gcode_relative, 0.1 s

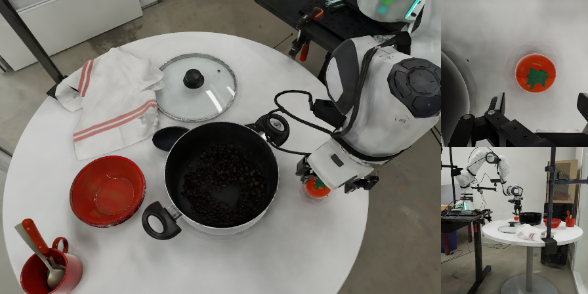R 509 214 72, 0 0 -100, -55 84 0, 88. Camera 819 209 663, -31 -33 -89, -73 69 0

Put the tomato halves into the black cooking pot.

G91 G1 X0.0 Y-0.3 Z-12.7
